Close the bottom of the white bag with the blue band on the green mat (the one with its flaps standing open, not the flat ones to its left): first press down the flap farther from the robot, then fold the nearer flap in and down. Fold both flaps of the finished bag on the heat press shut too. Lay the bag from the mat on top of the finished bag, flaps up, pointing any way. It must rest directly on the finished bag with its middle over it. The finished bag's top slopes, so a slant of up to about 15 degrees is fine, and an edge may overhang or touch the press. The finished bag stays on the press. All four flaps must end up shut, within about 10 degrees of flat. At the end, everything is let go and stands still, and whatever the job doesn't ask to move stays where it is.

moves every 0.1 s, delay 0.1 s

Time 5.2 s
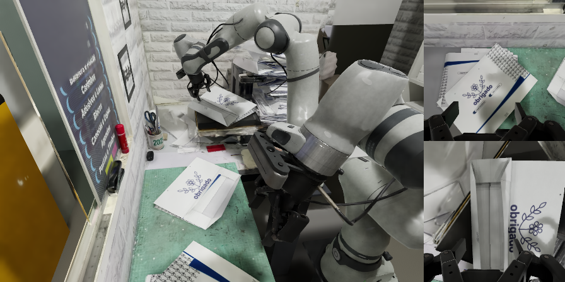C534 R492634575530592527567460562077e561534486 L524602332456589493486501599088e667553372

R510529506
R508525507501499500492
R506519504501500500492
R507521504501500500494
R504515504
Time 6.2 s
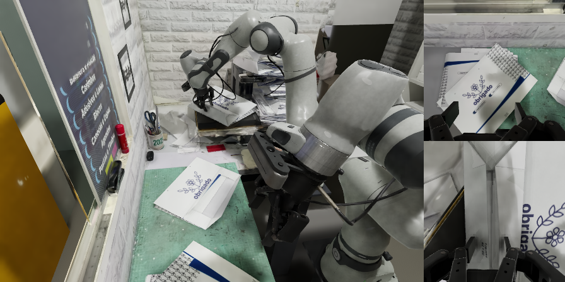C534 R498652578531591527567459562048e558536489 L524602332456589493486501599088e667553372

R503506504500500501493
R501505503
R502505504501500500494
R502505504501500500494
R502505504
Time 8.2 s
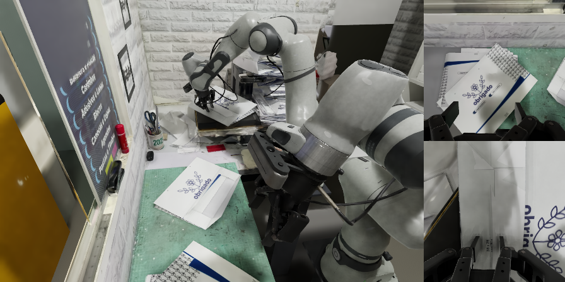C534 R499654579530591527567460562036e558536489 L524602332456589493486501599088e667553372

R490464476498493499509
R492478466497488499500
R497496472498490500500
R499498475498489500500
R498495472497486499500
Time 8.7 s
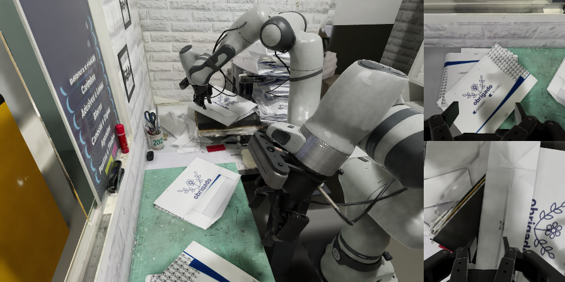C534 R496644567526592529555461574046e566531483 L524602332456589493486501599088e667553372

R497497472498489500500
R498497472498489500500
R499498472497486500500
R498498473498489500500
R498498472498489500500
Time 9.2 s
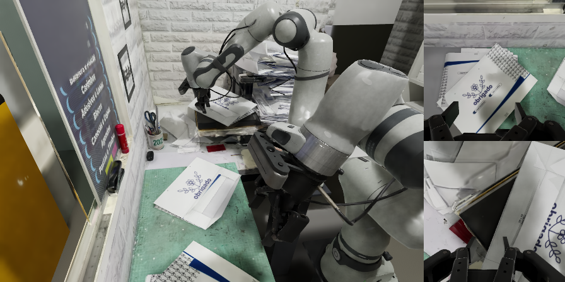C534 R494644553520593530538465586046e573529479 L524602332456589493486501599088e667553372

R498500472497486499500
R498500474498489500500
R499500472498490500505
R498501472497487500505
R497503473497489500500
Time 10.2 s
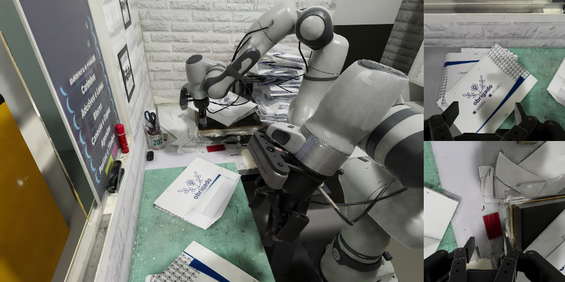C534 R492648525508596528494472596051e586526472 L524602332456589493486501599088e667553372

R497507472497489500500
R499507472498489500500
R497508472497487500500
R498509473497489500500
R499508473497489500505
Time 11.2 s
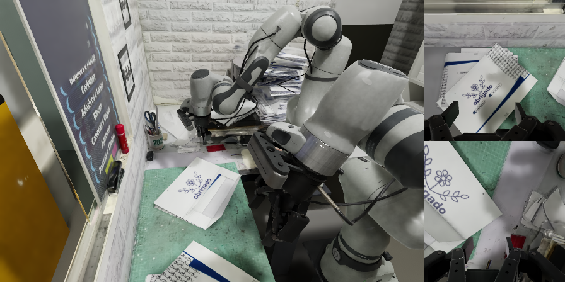C534 R490658495498598520451481585056e588526470 L524602332456589493486501599088e667553372

R497509473497489500500
R497509471497486500500
R497509473497489500500
R497511473498489500504
R496512473498486499500
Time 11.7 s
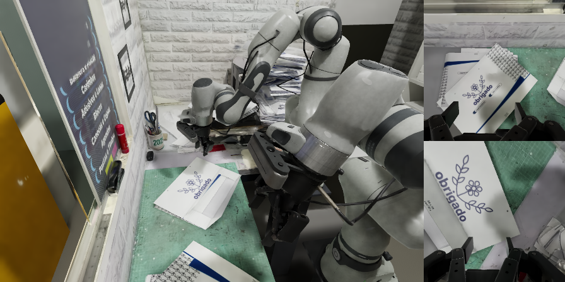C534 R489664482494599515433484573056e585526469 L524602332456589493486501599088e667553372

R497512472497489499500
R497513473497490499500
R497513475497488500500
R497515472497489500500
R498509484498494500500
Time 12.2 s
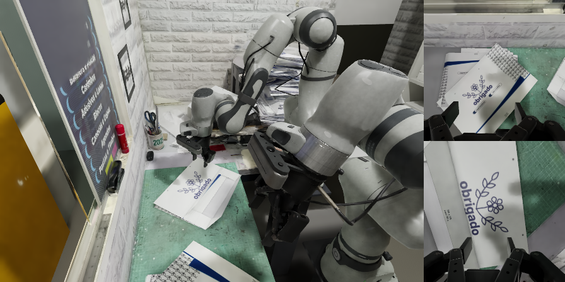C534 R488671467492599509419488557060e579527468 L524602332456589493486501599088e667553372

R497506489499495500500
R497505488499494500500
R498508485499494499500
R498507488499495499500
R497504492499497500500
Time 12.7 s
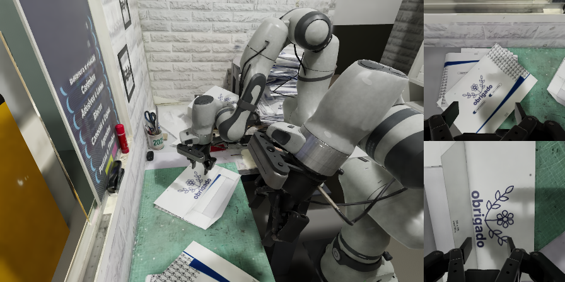C534 R488675462492599507414489550060e575527466 L524602332456589493486501599088e667553372

R498503492499497500500
R499503492499497500500
R498503492499497500500
R498503493
R498503494500498500500
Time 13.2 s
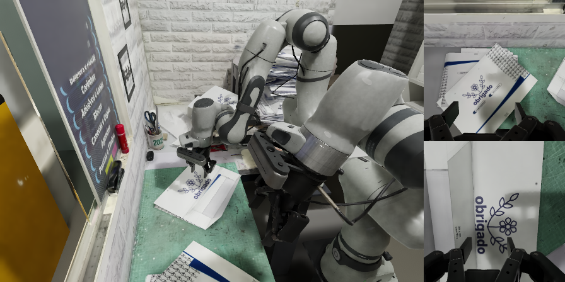C534 R487677459491599505412490546060e573528466 L524602332456589493486501599088e667553372

R498501496
R498499498
hold
hold
hold
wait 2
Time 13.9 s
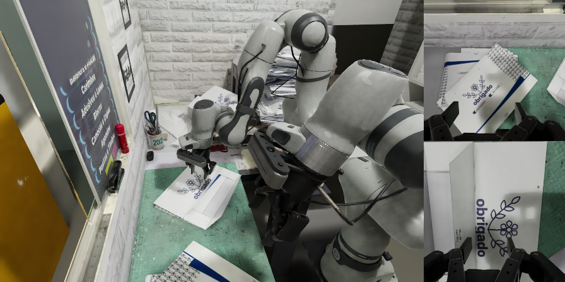C534 R487678457491599505411489545060e572528465 L524602332456589493486501599088e667553372

hold
hold
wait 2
R503515498
R506527497
R505524497
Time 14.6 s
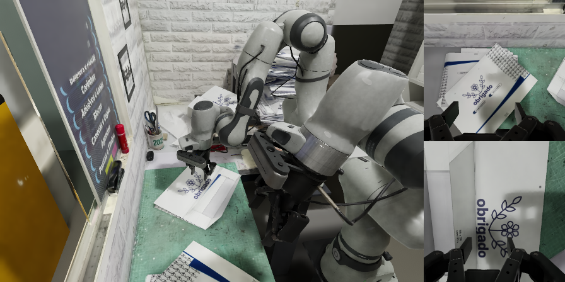C534 R488683457492600505411490544060e569529465 L524602332456589493486501599088e667553372

R506516497
R508510497
R511515495
R505511497
R502507499
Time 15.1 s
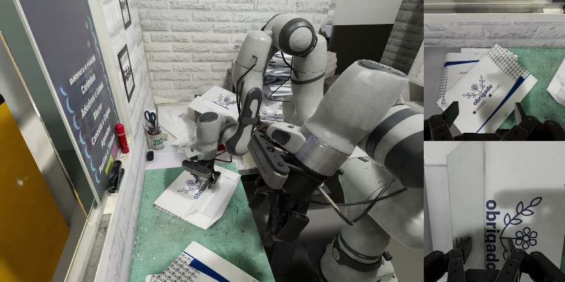C534 R492690454491599505411490544060e562531463 L524602332456589493486501599088e667553372

R502506500
R504508498
R503508498
R503506499
R502504500
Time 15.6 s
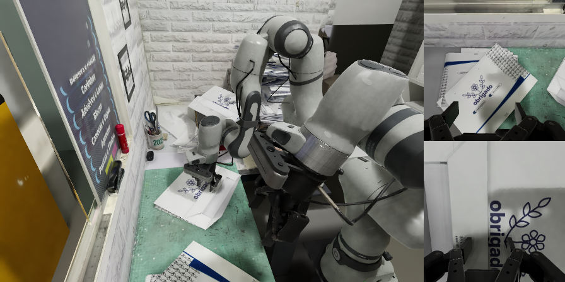C534 R494693454491599505411490545060e559533462 L524602332456589493486501599088e667553372

R501505500
R500506500
R500505500
R499502500
R499502500
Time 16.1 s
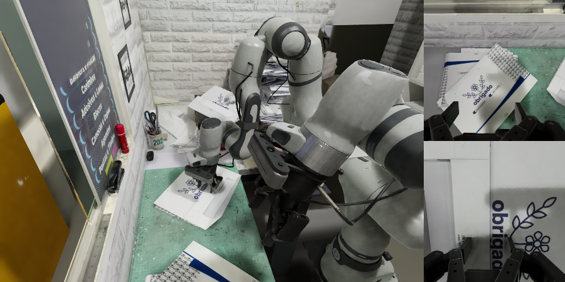C534 R494695454491599505411490544060e558533462 L524602332456589493486501599088e667553372

R499502500
R499502500
R499502500
R499502500
R499502500
R499502500
R499502500
R499502500
R499502500
R499502500
R499502500
R507486496499500498510
R515470492498500496510
R526469488498500496514
R532482486499500497507
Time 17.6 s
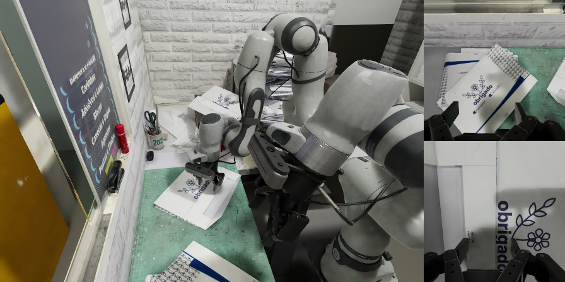C534 R499685451495600504411494545071e567530463 L524602332456589493486501599088e667553372

R526498489500500498505
R523496489500500498506
R525492488500500498506
R527494487500500498506
R522500489500500499505
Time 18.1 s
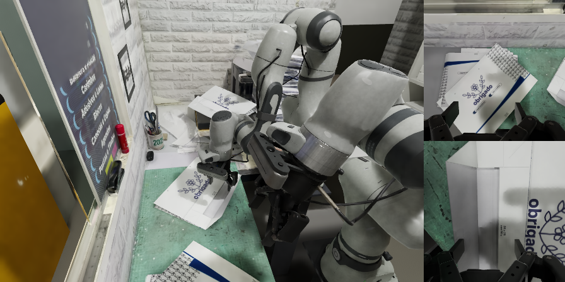C534 R513683444499600504410498545083e579527463 L524602332456589493486501599088e667553372

R517505493
R515506493500500499500
R509504495
R502506499
R498509500
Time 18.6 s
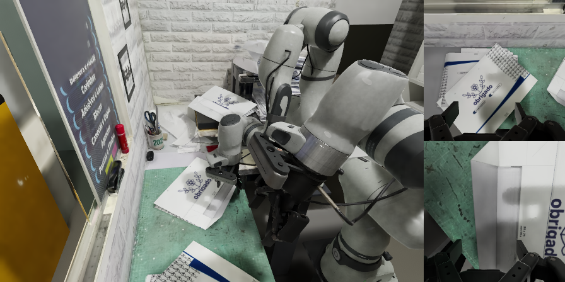C534 R519685441501600504410499544087e581526462 L524602332456589493486501599088e667553372

R498510501
R498508501
R498506501
R499508500
R498509500
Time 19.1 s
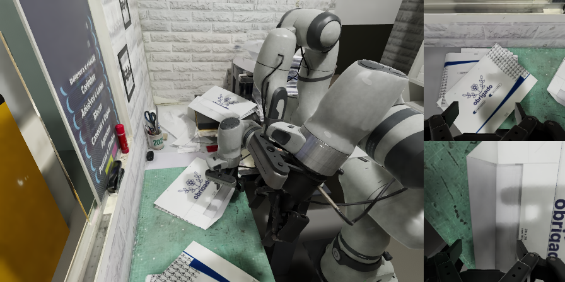C534 R519690442501600504410499545087e576527461 L524602332456589493486501599088e667553372

R498505501
R499501501
hold
hold
hold
R500500500500500500460
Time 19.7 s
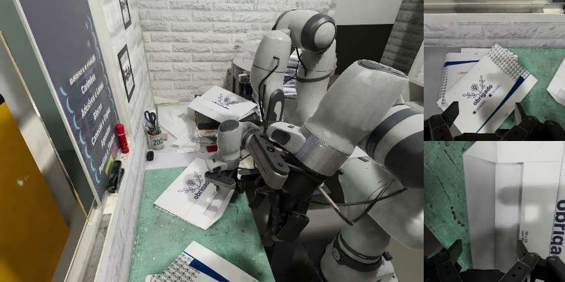C534 R518691442501600504411499545087e573528461 L524602332456589493486501599088e667553372

R500500500500500500460
R500500500500500500460
R500500500500500500460
R500500500500500500460
R500500500500500500460
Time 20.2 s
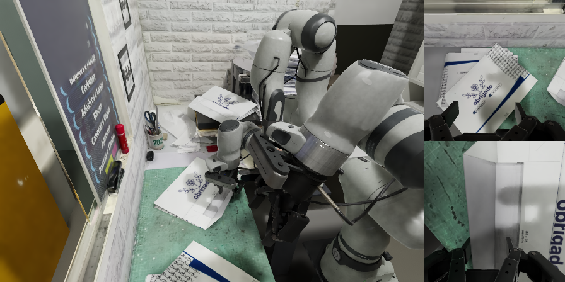C534 R518691442501600504410499545046e573528461 L524602332456589493486501599088e667553372

R500500500500500500460
R500500500500500500464
R500500500500500500473
R500500500500500500482
R500500500500500500488
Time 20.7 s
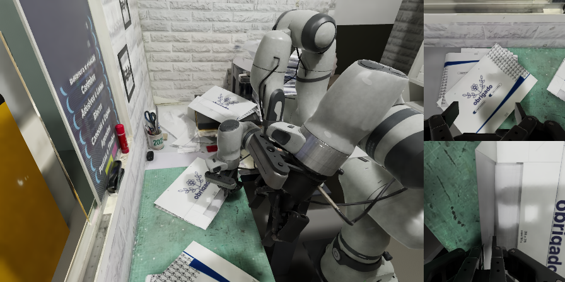C534 R518691442501600504410499545013e573528461 L524602332456589493486501599088e667553372

R500500500500500500488
R500500500500500500488
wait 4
R498497498498507497490
R496494496496513494490
R495494493494515492490
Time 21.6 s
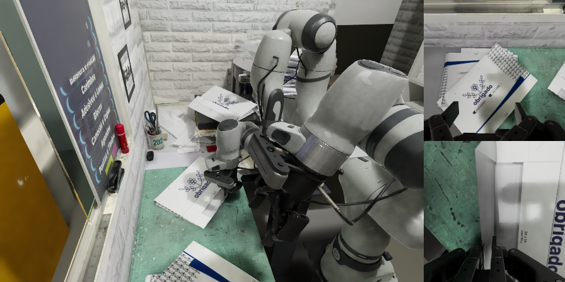C534 R518690442505600501416503554013e573528461 L524602332456589493486501599088e667553372

R495497492494515493490
R497501495494514494490
R496502495494514494490
R496500496494515494490
R496500497494515494490
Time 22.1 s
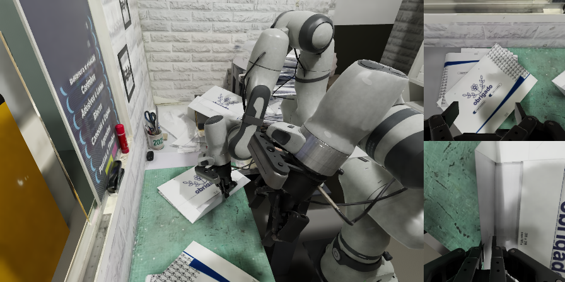C534 R516689439514598490433517572013e571529460 L524602332456589493486501599088e667553372

R497500498493515495490
R497501498493515496490
R497501499492515496490
R498501499492514496490
R497504500492514496490
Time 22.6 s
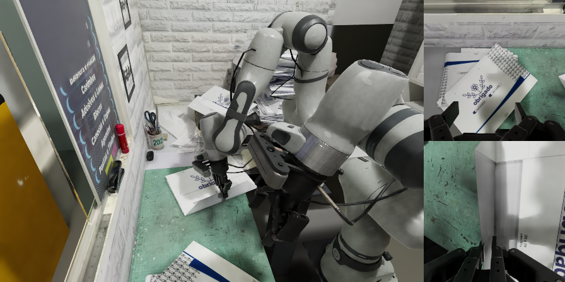C534 R515689438517595473458532585013e568529462 L524602332456589493486501599088e667553372

R498507500493515497490
R499506499496509498490
R499502499
R499500499500499500518
R499500500500500500518
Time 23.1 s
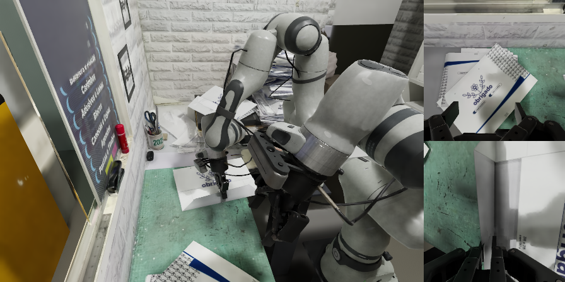C534 R515691438516592463473540588013e565530463 L524602332456589493486501599088e667553372

R499501500500500500518
R499501500500500500509
hold
hold
hold
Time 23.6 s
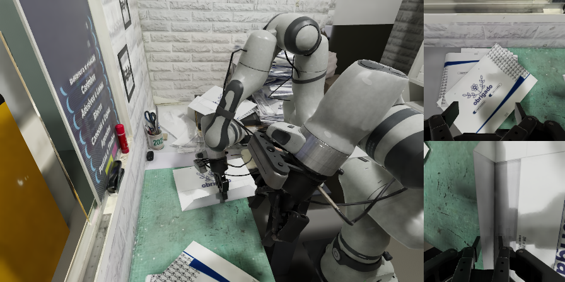C534 R515691438516592463473540588031e565530462 L524602332456589493486501599088e667553372

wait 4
R499495505507501504509
R497489510513501507509
R499488513517500508513
R499493515517500506506
R495503522517501505510
R495505521517501505506
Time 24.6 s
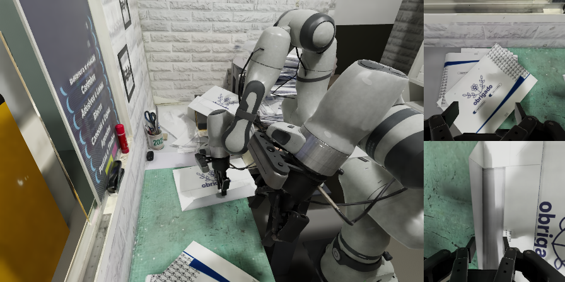C534 R512688445504599489470512595047e573528462 L524602332456589493486501599088e667553372

R497503514510500503500
R498505511510500503507
R496506510510501503506
R497508511512500504500
R498505508507500502500
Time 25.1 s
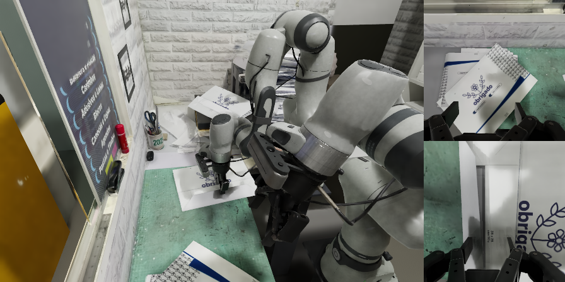C534 R511691451498600508470492595058e570529463 L524602332456589493486501599088e667553372

R498503505505501502500
R498504504504501501500
R499506505506500502500
R498505504504500501500
R499504502
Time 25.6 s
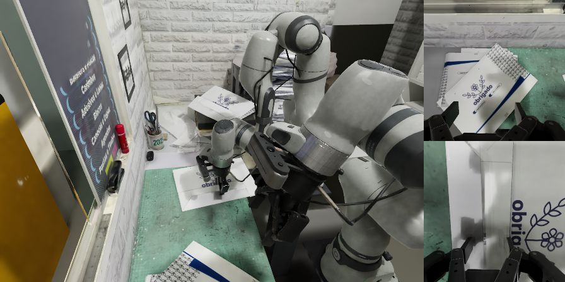C534 R510693453496599515471484594058e566530464 L524602332456589493486501599088e667553372

R500505501
R500505501
R500505501
R501504501
R501504501
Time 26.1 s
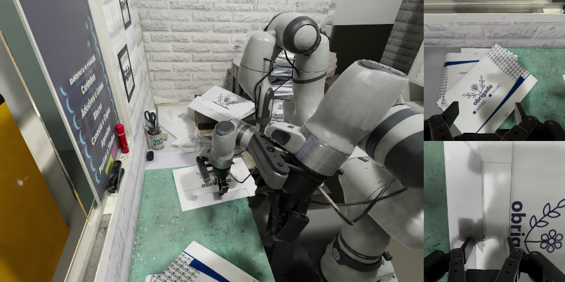C534 R509693453495599516470483594058e567530463 L524602332456589493486501599088e667553372

R501504501
R501504501
R501504501
R501504501
R501504501
R501504501
R501504501
R501504501
R501504501
R503486499505501501500
R505467498509500502500
R517465494515500505500
R531479492516500506500
R525498496510501503500
R520499495510501503500
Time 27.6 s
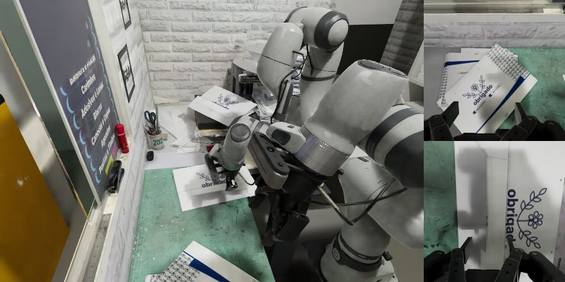C534 R519683450489593536472463588058e583526461 L524602332456589493486501599088e667553372

R523497497514501505500
R525499493512500505500
R524500492511500505500
R524499497513501504500
R524499493512500504500
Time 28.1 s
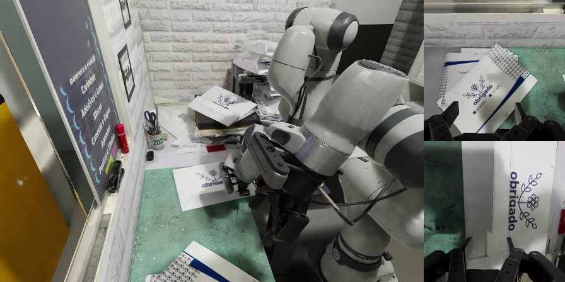C534 R529683448484584553475445580058e584527457 L524602332456589493486501599088e667553372

R525499491511500504500
R525498495514501505500
R523500493512500504500
R524500490512500505500
R524500496513502505500
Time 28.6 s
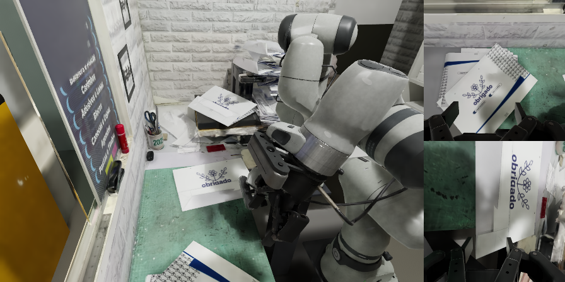C534 R543682444479568570479426564058e576531446 L524602332456589493486501599088e667553372

R523502494511500504500
R512512495508500503500
R500517505507501503500
R503523505507500503500
R501513499504500503500
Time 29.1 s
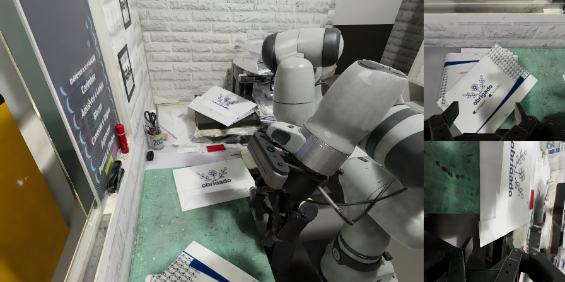C534 R552690444476554581483416551058e563539433 L524602332456589493486501599088e667553372

R497505499502499503500
R496506502
R498511504501500501500
R497510502
R496507501501500501500
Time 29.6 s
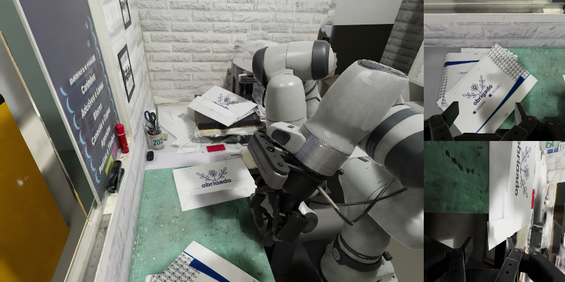C534 R552694445475551582484414549058e557545427 L524602332456589493486501599088e667553372

R497506501502499502500
R498507501
R498507501
R497503501
R498501500
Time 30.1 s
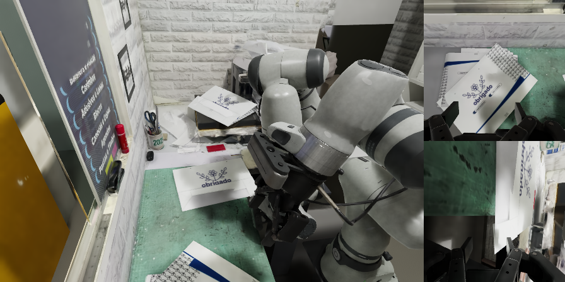C534 R551697445475549583485413547058e554549424 L524602332456589493486501599088e667553372

hold
hold
hold
R497499507
R495499515
R494500520
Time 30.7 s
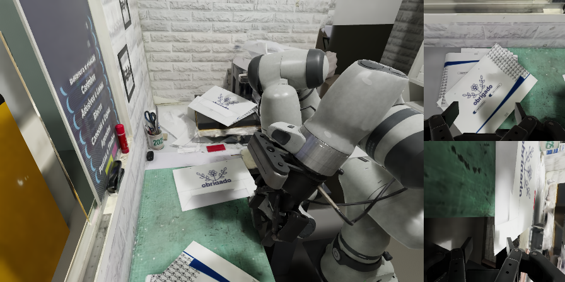C534 R550697448474548584485413546058e554549424 L524602332456589493486501599088e667553372

R494500518
R494499517
R494499517
R496499511500500500460
R498500503500500500460
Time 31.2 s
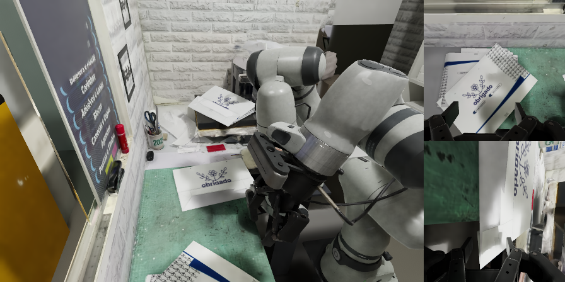C534 R548697457474549583485413546055e553548427 L524602332456589493486501599088e667553372

R499499498500500500460
R500499499500500500460
R500499501500500500465
R500499500500500500474
R500500500500500500481
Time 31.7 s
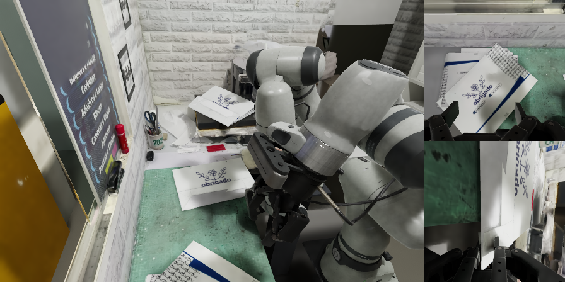C534 R548697456474548584485412546019e553547427 L524602332456589493486501599088e667553372

R500501499499500500482
R500501499499500500482
hold
hold
hold
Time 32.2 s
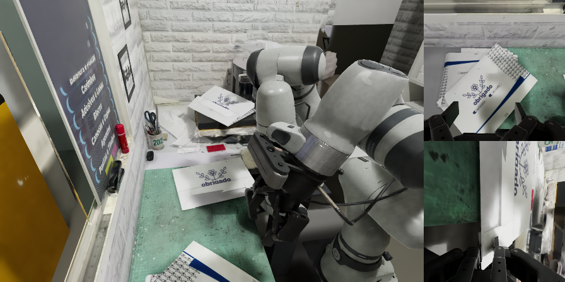C534 R548697456474549583485413546019e553547427 L524602332456589493486501599088e667553372

hold
R500491499505500501490
R500481500509500503490
R499470500514500504490
R498468500514500504485
R493463499515501505489
R488459499516500505492
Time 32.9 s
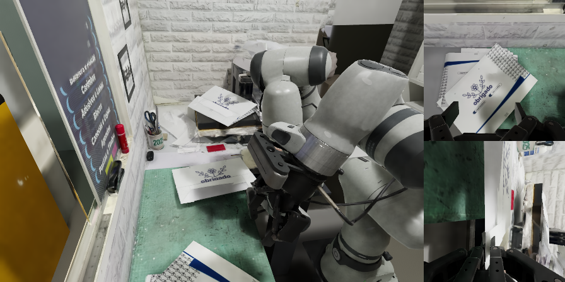C534 R546684456472530591491405529006e556547425 L524602332456589493486501599088e667553372

R486456498517500505495
R488455499517500505500
R494472501511501503500
R499489501504500501500
R501497503
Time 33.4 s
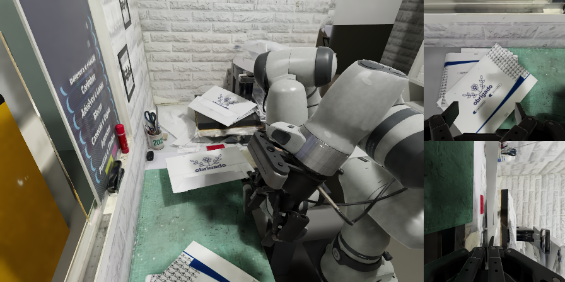C534 R541670455471511595496401511004e558547423 L524602332456589493486501599088e667553372

R500495502
R500495501
R500495501
R501496501
R501497501
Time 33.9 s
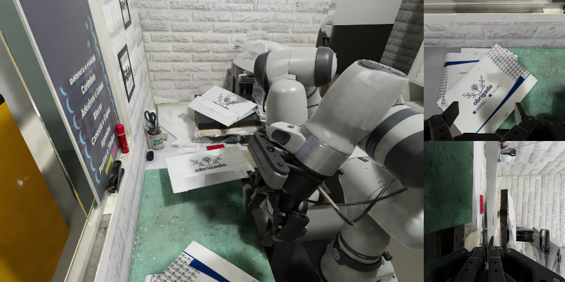C534 R541669455470510595497401509004e558547423 L524602332456589493486501599088e667553372

hold
hold
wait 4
R496478507502503501497
R493456515504505501497
R489444520504506501497
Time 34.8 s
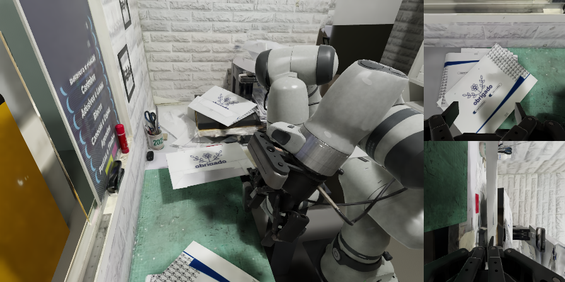C534 R541663458473507596498400506004e560545426 L524602332456589493486501599088e667553372

R490447521503505500497
R489456528504508500497
R486460534503511500497
R484475536502513500497
R485487533502512500497
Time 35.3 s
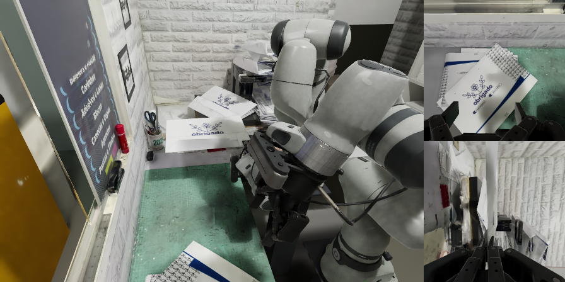C534 R535638472489501599500400500004e572532443 L524602332456589493486501599088e667553372

R487493530502511499497
R490496518502506500497
R489497519501507500497
R490498525501509499497
R486499536502514500497
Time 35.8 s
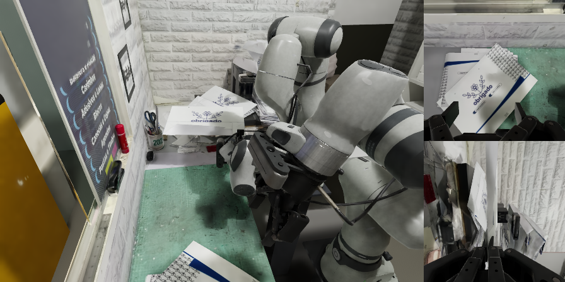C534 R530634487508498600499400498004e568531449 L524602332456589493486501599088e667553372

R488501522501508500497
R489501516501506499497
R490498521501508500497
R486497536502514500497
R488501525501509500497
